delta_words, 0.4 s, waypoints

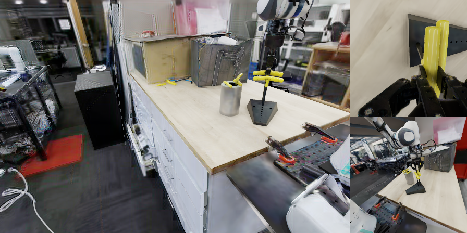R 433 238 836, 0 100 0, -47 0 -88, 19. Camera 445, -3 48 88, 100 6 0

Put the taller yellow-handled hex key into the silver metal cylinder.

R up 145 near 2 tipaway 0 close 19
